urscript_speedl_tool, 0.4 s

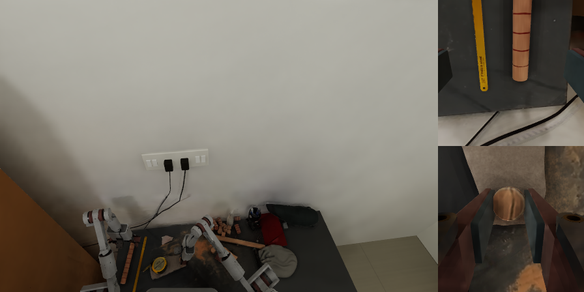R -155 1222 404, -27 96 -1, -9 -1 100, 22. L -414 1163 445, 0 100 0, -100 0 -1, 78. Camera 1275, 2 72 70, 100 -2 0

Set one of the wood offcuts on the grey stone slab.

speedl(in_tool([-0.010, 0.005, 0.017, 0.01, 0.01, 0.01]), a=5) # right
rq_move(143) # right
speedl(in_tool([0.000, 0.000, 0.000, 0.00, 0.00, 0.00]), a=5) # left
rq_move(1) # left
